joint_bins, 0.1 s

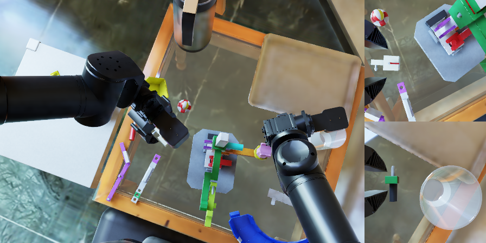R joints -22 -13 46 -56 -104 -7 -61, 399 -193 61, 13 -19 -97, -86 -51 -1, 29. L joints -45 35 -94 -77 -10 12 -46, 315 119 86, -13 -22 -97, -88 48 1, 44. Camera 172 16 1086, 18 6 -98, 31 -95 0

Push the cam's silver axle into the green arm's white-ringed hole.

123 130 127 140 124 134 133 78 128 128 128 128 128 128 128 123
